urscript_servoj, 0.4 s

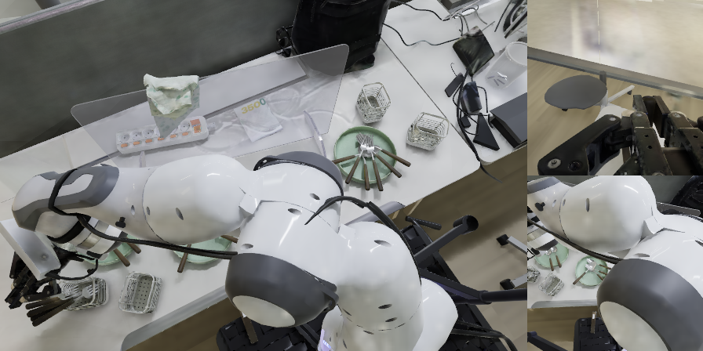R joints 14 31 34 -106 78 132 51, 394 619 304, -33 88 -34, 94 35 0, 15. Camera 138 173 1039, 34 -17 -92, -45 -89 0
servoj([0.2497, 0.5430, 0.5856, -1.8440, 1.3564, 2.2956, 0.8963])
rq_move(213)

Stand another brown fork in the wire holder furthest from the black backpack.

servoj([0.2471, 0.5505, 0.5895, -1.8378, 1.3629, 2.2973, 0.8928])
rq_move(255)
